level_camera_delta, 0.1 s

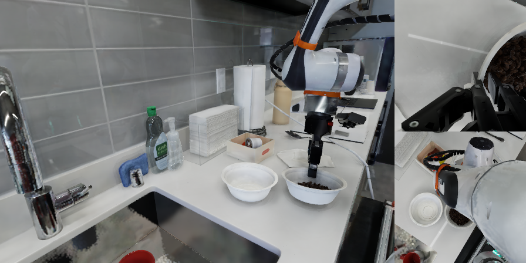R 319 342 584, -14 95 -29, -40 -32 -86, 13. Camera 385, -1 32 95, 100 5 0

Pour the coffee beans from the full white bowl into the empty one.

R498514493499500500501
